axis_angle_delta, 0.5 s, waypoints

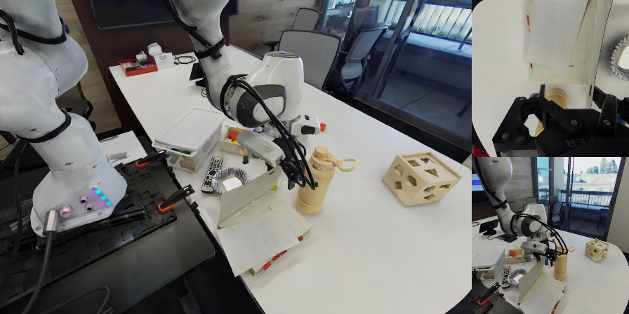R 441 -248 202, 3 -12 -99, -1 99 -12, 80. Camera 81 -543 684, 43 62 -66, 82 -57 0

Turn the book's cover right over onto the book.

position: 0.3 -5.9 -3.4; rotation: 0.98 0.15 0.11 6.7; gripper: 8.0
